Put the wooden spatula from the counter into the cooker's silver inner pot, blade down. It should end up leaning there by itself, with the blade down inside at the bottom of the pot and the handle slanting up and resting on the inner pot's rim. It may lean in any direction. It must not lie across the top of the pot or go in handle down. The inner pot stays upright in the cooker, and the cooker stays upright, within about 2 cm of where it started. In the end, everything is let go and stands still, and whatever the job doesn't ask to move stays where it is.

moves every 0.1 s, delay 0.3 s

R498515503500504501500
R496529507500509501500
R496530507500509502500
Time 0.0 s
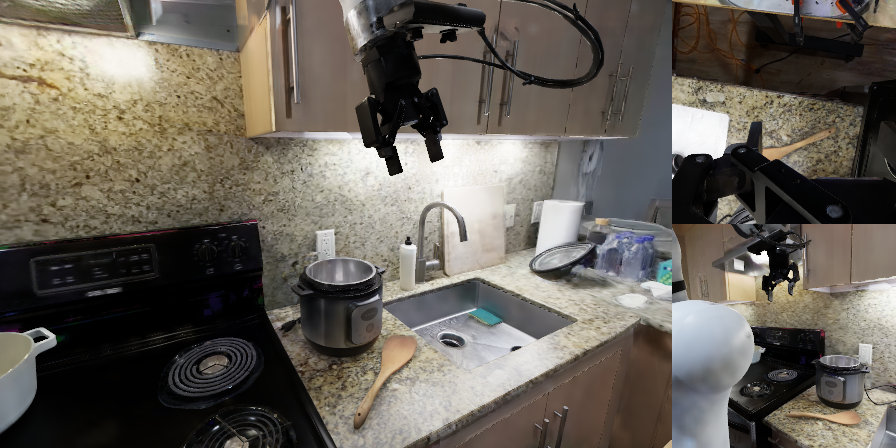C513 R533509359530595488419518444085e596447283

R496536507499512502500
R495539508499514503500
R495544509499516504500
R496534507500513503500
R496535507500513503500
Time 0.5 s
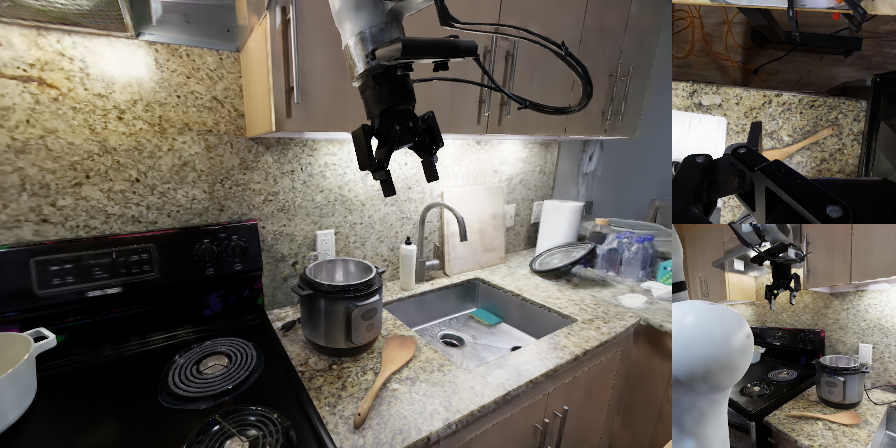C513 R532520361528595486414518451085e595447285

R495536507500514503500
R494541508500516504500
R496532507499513503500
R496535507499513503500
R495537508499514503500
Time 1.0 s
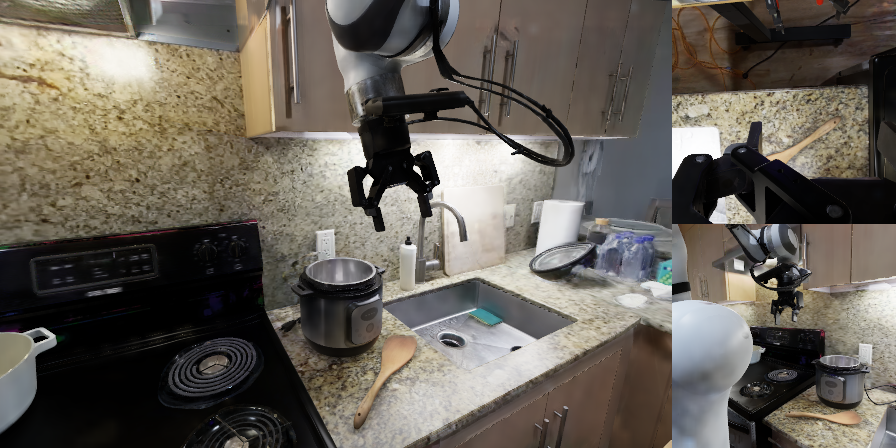C513 R530534364522596482408515465085e593446289

R494542509500516503500
R496533507499513503500
R496534508499513503500
R495536509499514503500
R494541510500516503500
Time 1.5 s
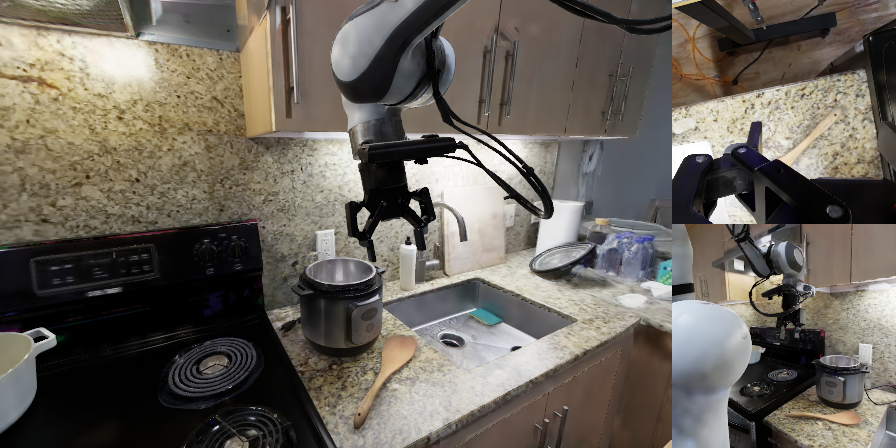C513 R528549367517596479403513479085e591446294

R496533507500513502500
R496535508499513502500
R495537509499514503500
R494542510499516503500
R496533508499513503500
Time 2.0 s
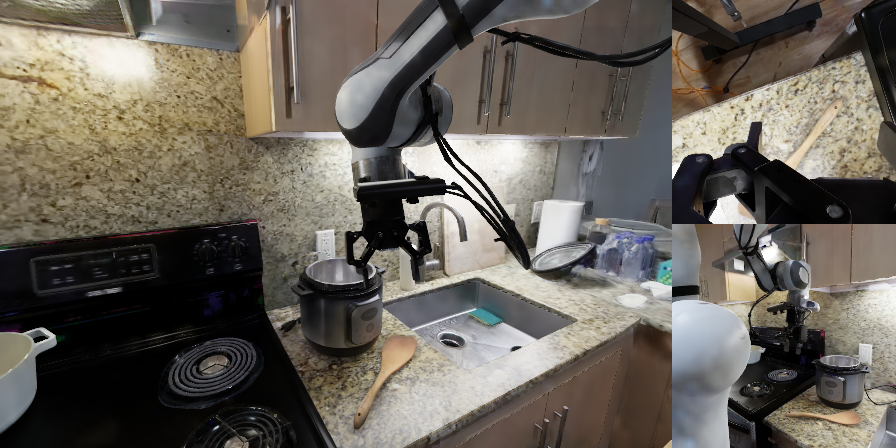C513 R527562370512597477401510493085e588447301

R496535508499513503500
R494537510499514503500
R494542511500516503500
R496533508499513502500
R496535508499513502500
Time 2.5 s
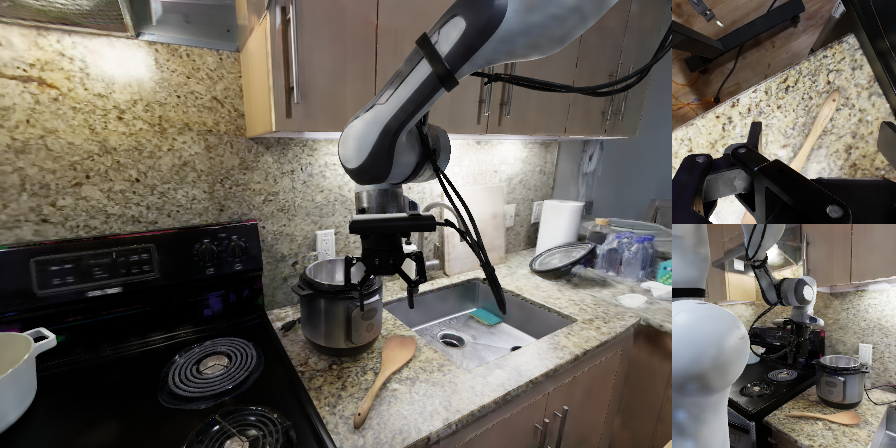C513 R525576374505597476400507507085e584449309

R495537510499514502500
R494542512500516503500
R496533509499513502500
R496536509499513502500
R495538511499514502500
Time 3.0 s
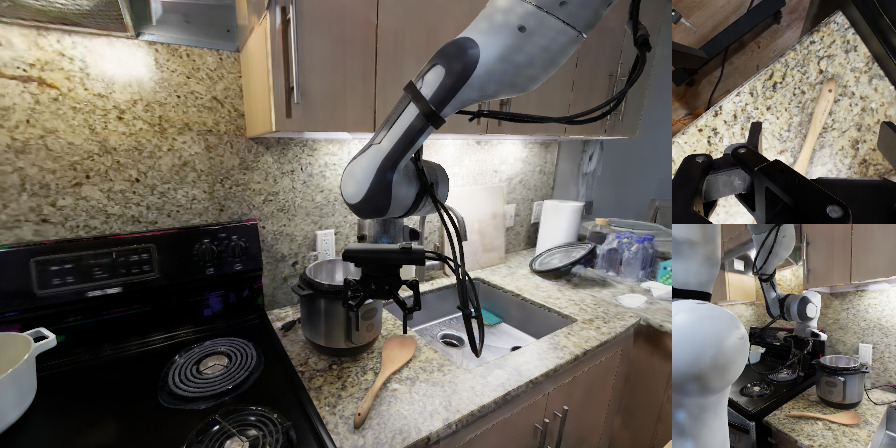C513 R523590377499597476403504522085e580452318

R494540512499515503500
R495534510499513502500
R496531510499511502500
R495526511499510502500
R494522511499510502500
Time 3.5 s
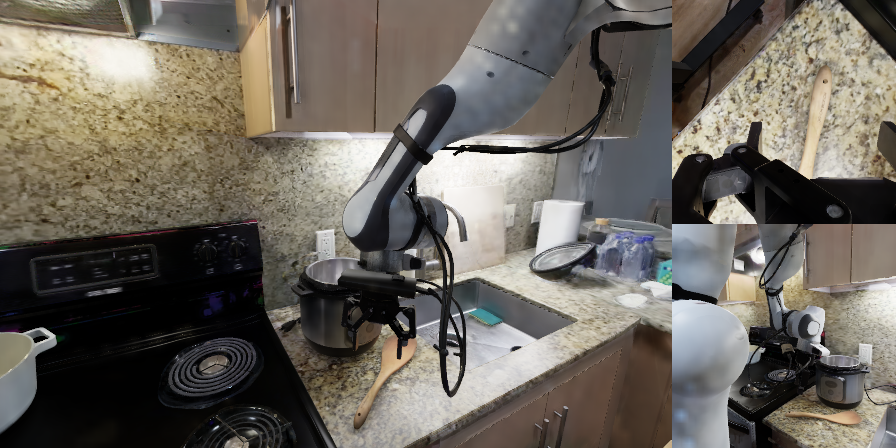C513 R522605379493597477407502536085e577457328

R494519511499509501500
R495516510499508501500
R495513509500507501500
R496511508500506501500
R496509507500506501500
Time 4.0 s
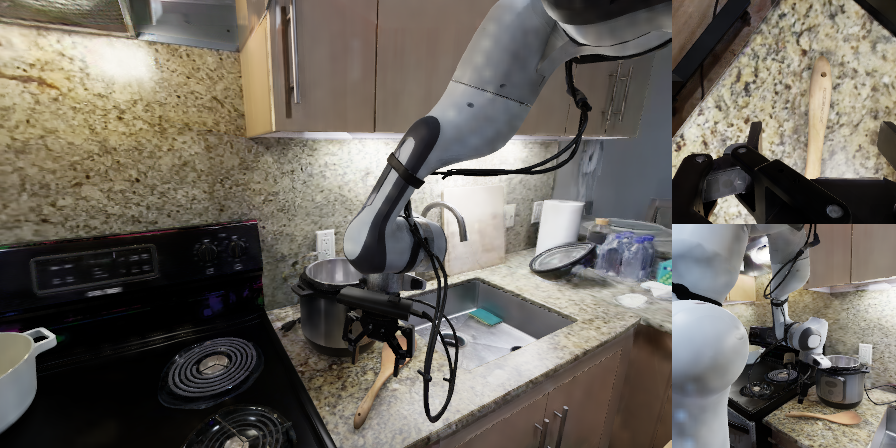C513 R521614381489597477410501544085e574461335

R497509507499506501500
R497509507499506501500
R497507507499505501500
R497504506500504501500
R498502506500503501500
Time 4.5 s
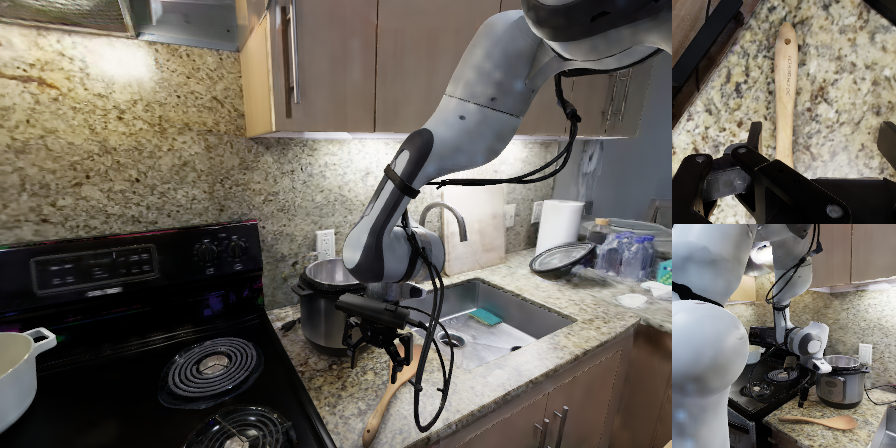C513 R520617382488597478412500548085e573464338

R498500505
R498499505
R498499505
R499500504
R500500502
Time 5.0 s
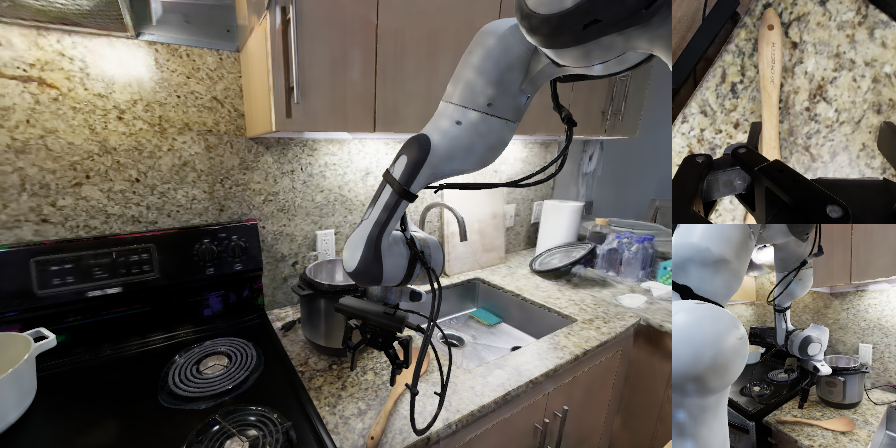C513 R520619383487597478413499549085e572465339

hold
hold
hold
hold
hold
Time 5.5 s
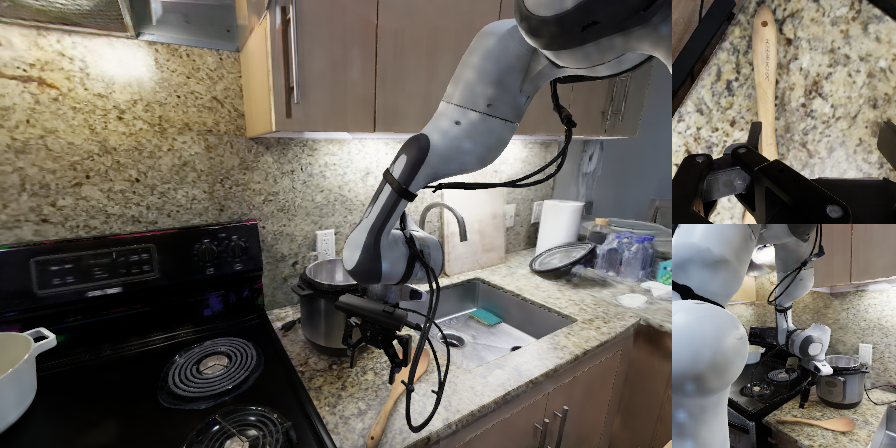C513 R520619384486597478414499551085e572465339

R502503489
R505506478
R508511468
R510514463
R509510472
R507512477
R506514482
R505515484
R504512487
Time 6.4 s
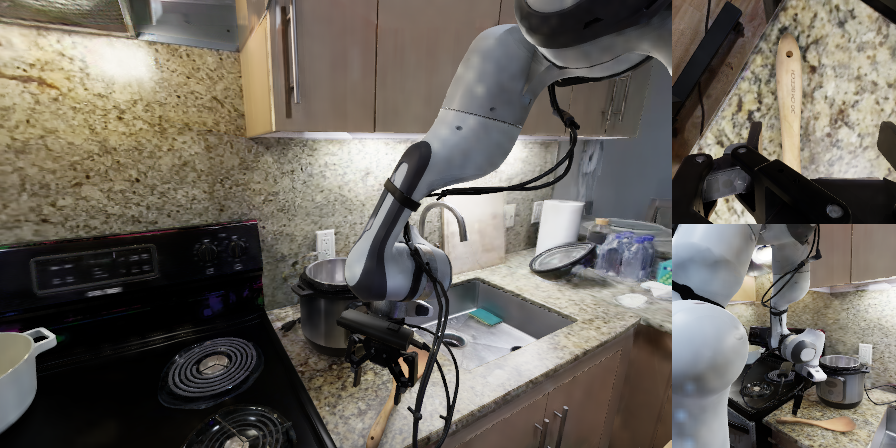C513 R521623374486596477415500553085e572465339

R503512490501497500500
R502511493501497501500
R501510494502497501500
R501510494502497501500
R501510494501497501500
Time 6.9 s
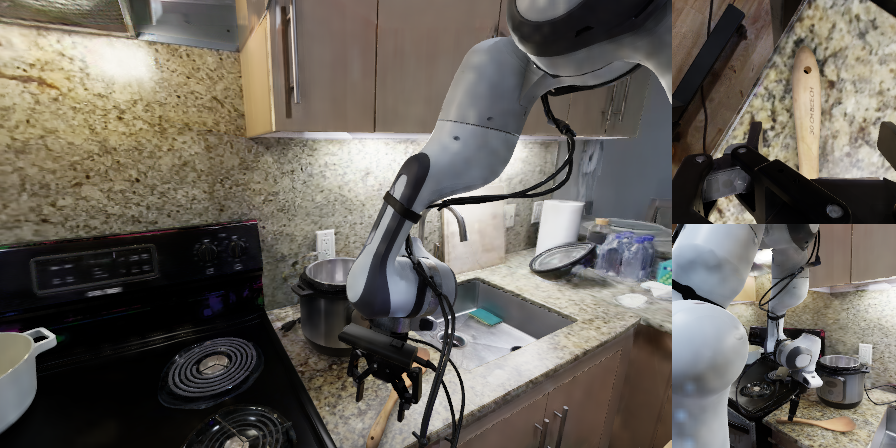C513 R522628370486596477415501553085e571467341

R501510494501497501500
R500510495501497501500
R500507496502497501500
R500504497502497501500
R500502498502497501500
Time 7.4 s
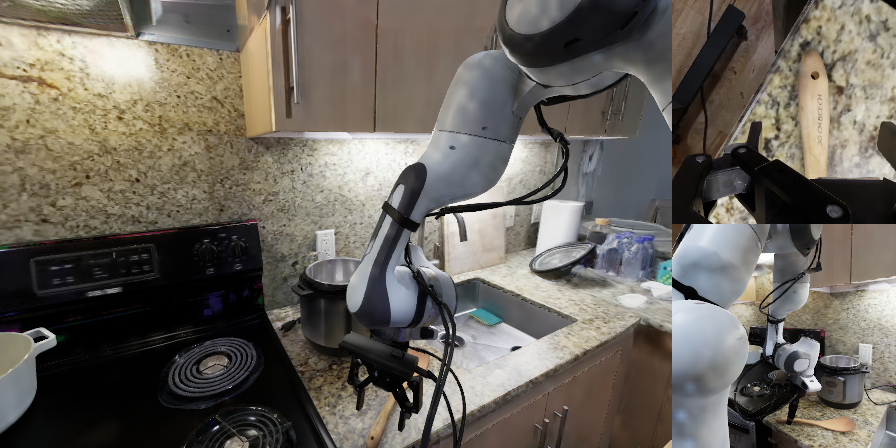C513 R522631368486596477416501553085e570469343

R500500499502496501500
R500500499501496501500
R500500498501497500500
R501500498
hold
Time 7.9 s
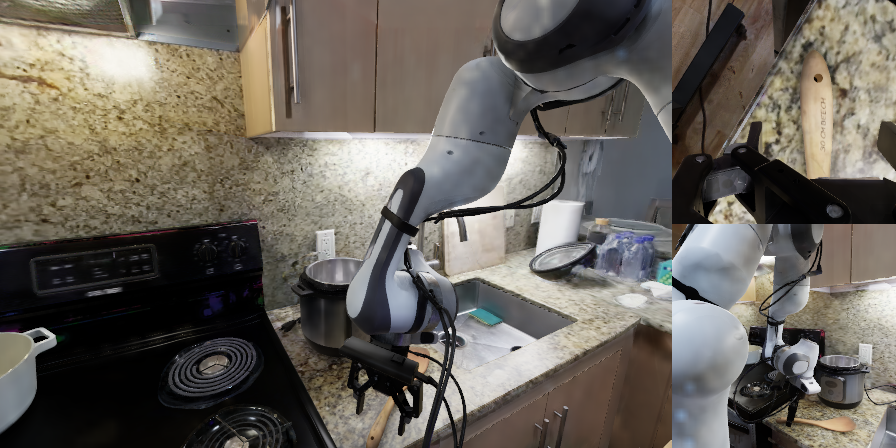C513 R522632368486596477415500552085e569470344

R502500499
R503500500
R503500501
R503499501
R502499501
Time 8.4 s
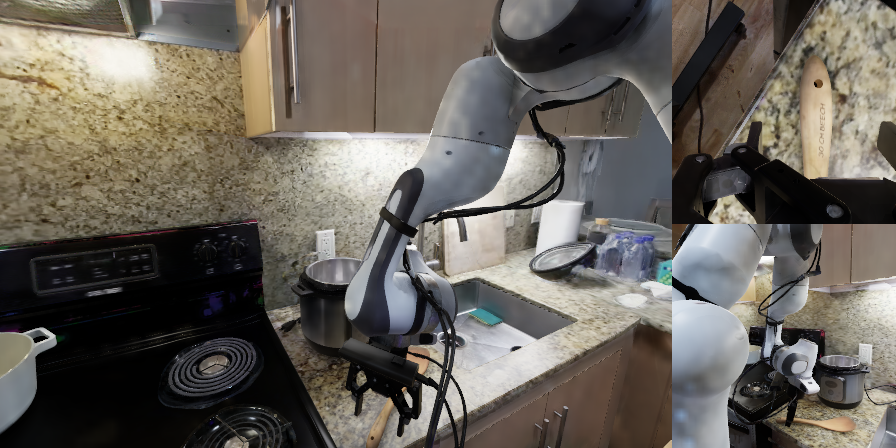C513 R521632367486596478414499551085e569470344

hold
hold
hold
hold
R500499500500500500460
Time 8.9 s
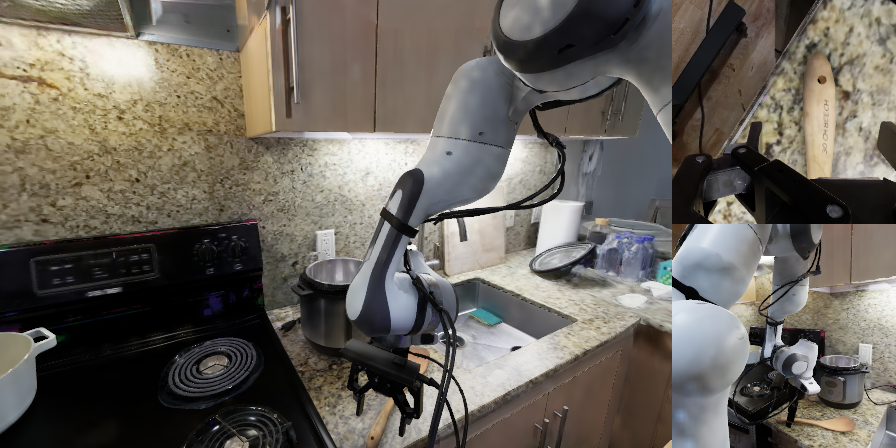C513 R522633368487597478414500551085e569470344

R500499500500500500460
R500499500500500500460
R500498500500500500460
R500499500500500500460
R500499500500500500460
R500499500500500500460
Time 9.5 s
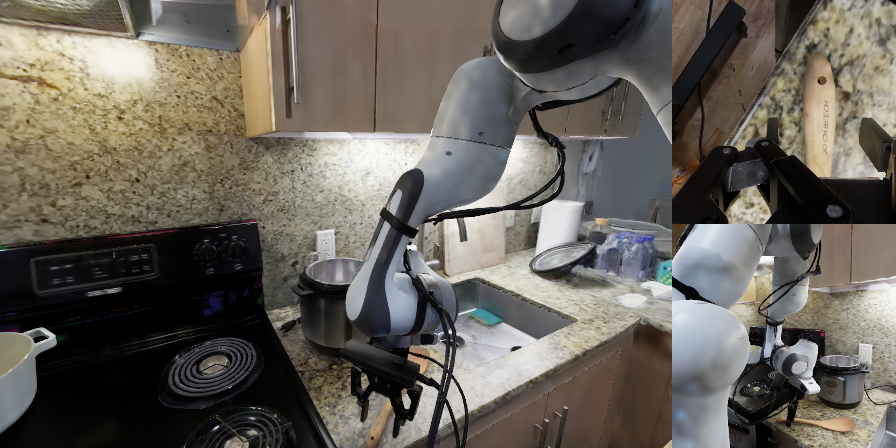C513 R522633368487597478414500551054e568470343

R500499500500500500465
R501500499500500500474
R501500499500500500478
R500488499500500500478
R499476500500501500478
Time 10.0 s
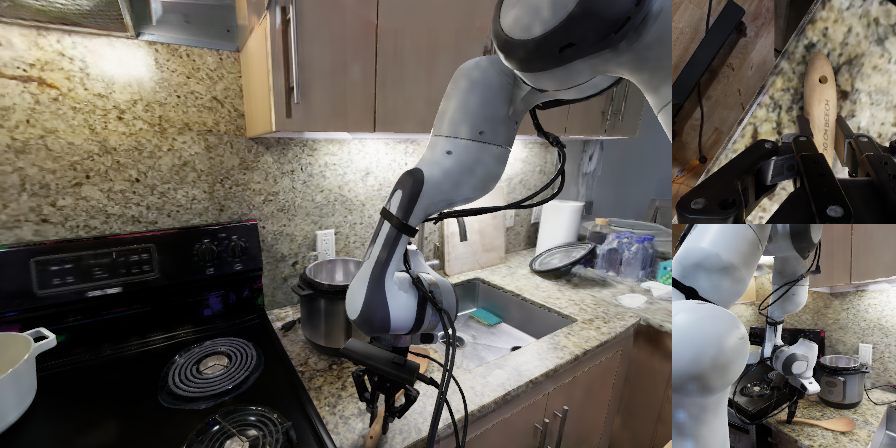C513 R522632368487597478414500551022e569469343

R504454501499499499490
R510436501499497497490
R528430506498492492490
R544430510498488487490
R554435513498485483490
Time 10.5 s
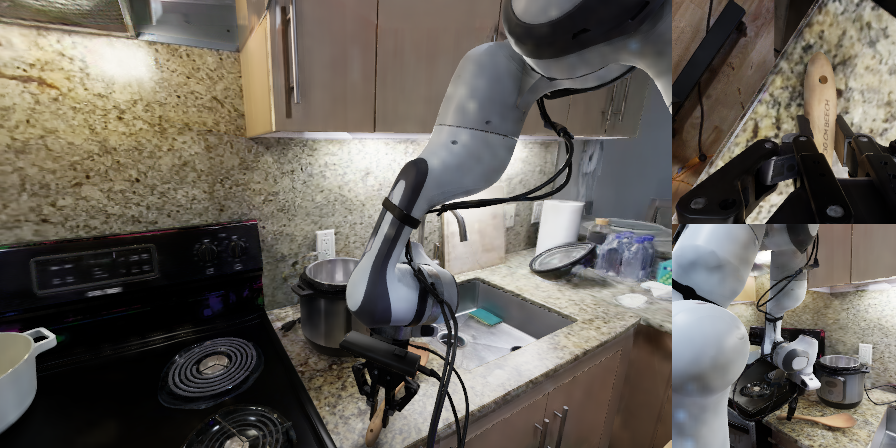C513 R522625368487596477413500549022e572465337

R556439514499484481490
R539459510499489485490
R520477506500495490490
R506492503500499494490
R502500502500500496490
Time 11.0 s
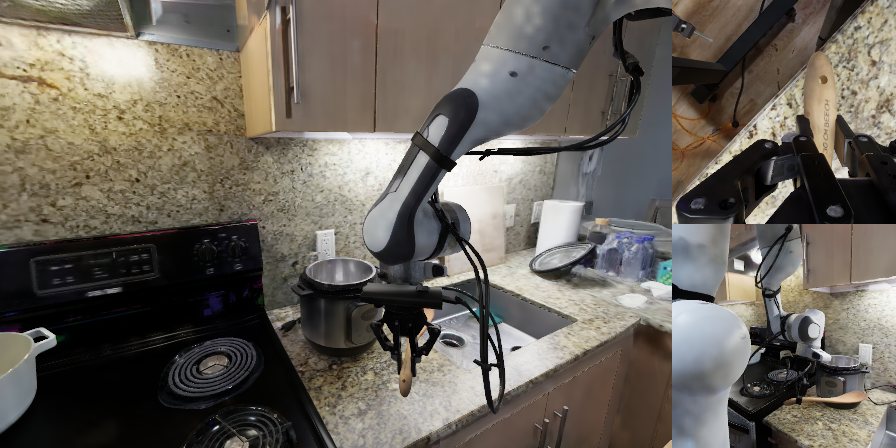C513 R539601373508596475406516531022e580454322

R502502503500501497490
R502502504500501497490
R501502504
R500502504
R498502503
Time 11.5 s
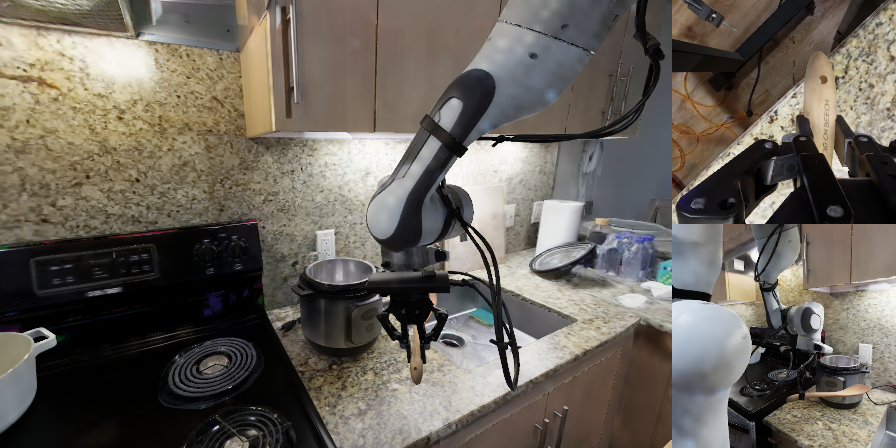C513 R541598373511596475406518530022e581452319

R498502502
R498501502
hold
hold
hold
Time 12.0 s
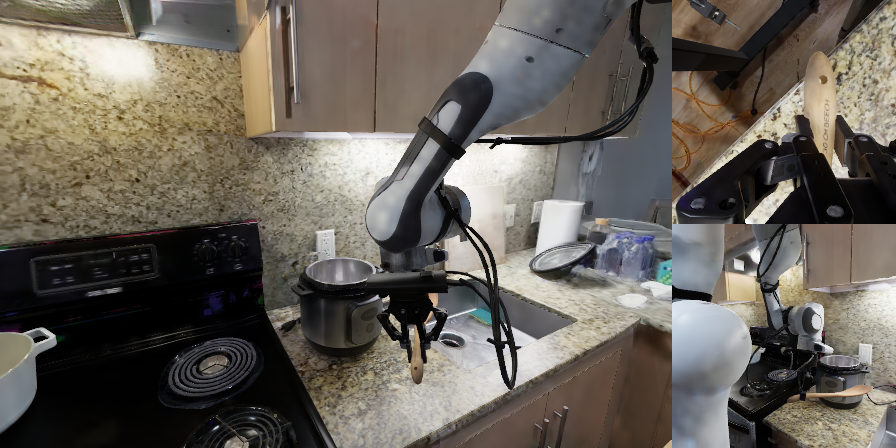C513 R541599374512596475407520530022e581452320

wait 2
R509488502499495497490
R518477505499490494490
R526463510499484491490
R530453512499479490490
R529449514499476489490
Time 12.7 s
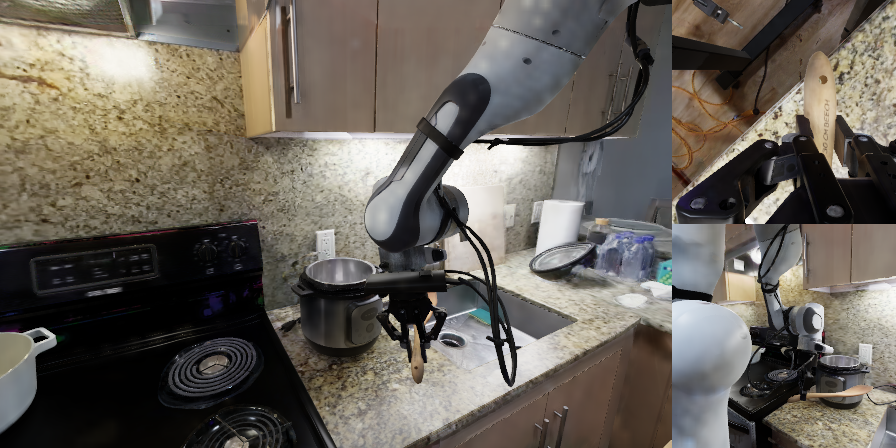C513 R543598374517595474407524527022e581452319

R527450514498475489490
R521455515497474489490
R517460515496474489490
R512464517495474488490
R508467518495474488490
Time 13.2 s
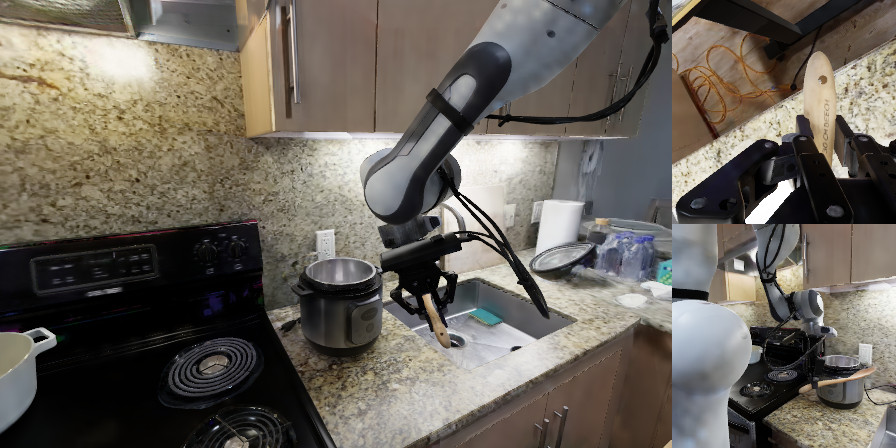C513 R554581380539590480408540502022e583450314

R503470519494474488490
R500473520493474487490
R497475522492474487490
R494478525492474486490
R491480527491475486490
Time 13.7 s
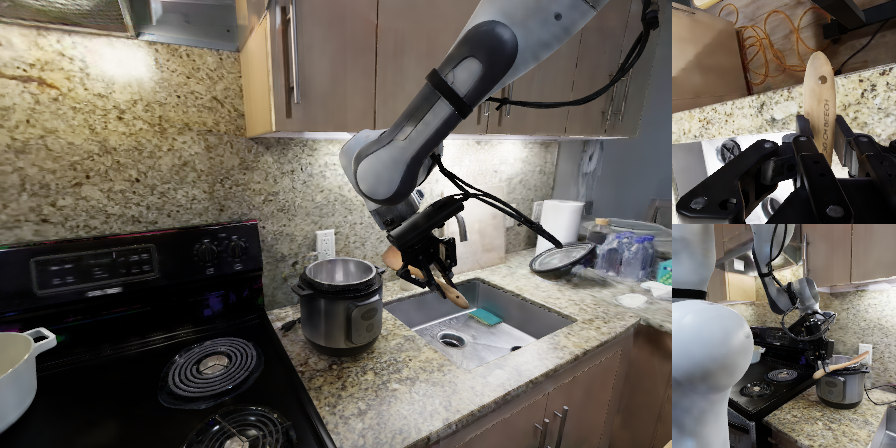C513 R559567388559581492421555474022e583450313

R488482528491475486490
R485484530490476485490
R483484531490476485490
R480486534488477484490
R478487535487477484490
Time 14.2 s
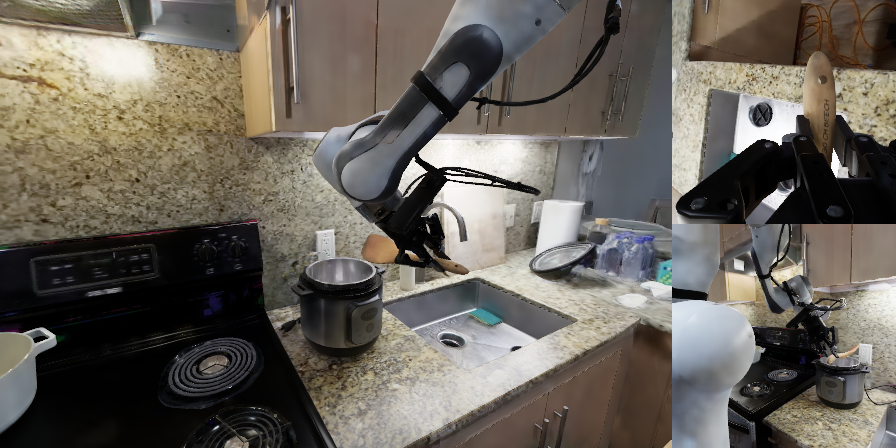C513 R558557398574567508444567450022e578452316

R475490538486478484490
R473493540485479484490
R471498541483481483490
R469501542481482483490
R475506530484488488490
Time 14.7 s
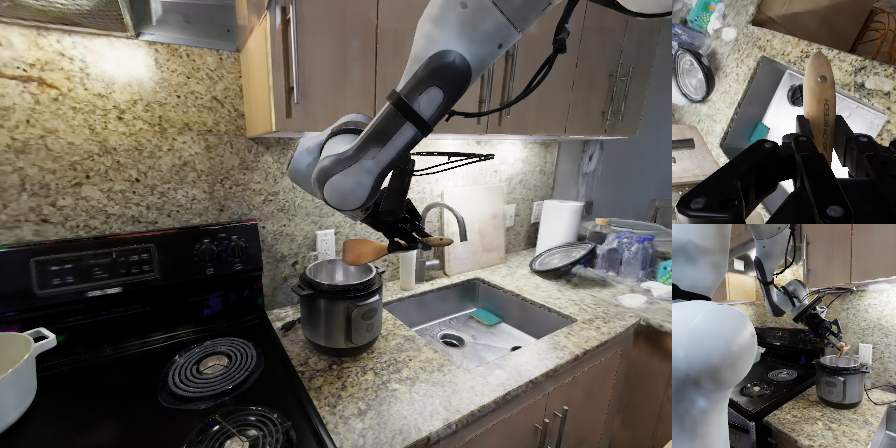C513 R553550412582552524476570432022e572457323

R475510531482490489490
R475512534479490489490
R479511528482492492490
R479517531480493493490
R479522534476493492490
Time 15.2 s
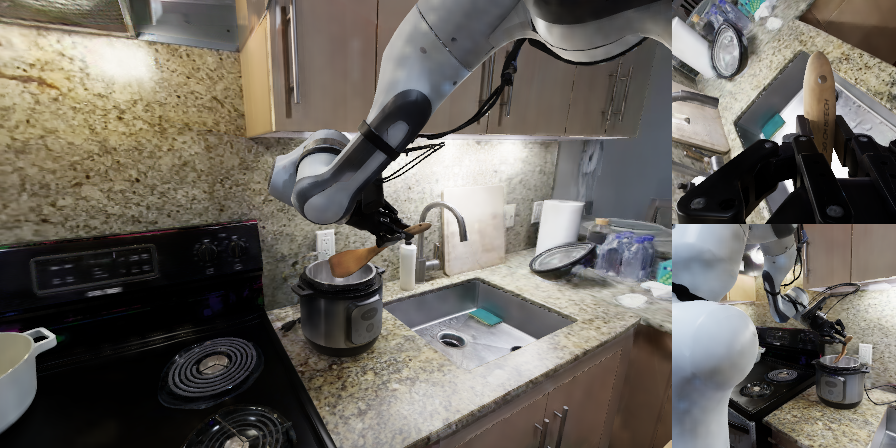C513 R546548425586541530500559420022e564465332

R482520528480494494490
R484526530479496496490
R486529529478497498490
R487528529478497499490
R489528526480498500490
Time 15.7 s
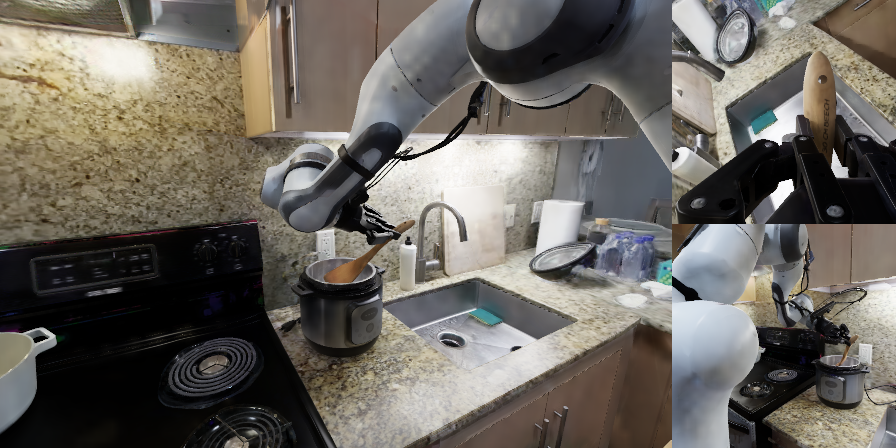C513 R541553435588538528510542410022e557475341

R491527522482499501490
R493526518484500502490
R494523514486500503490
R494520510488500504490
R494518507489500504490
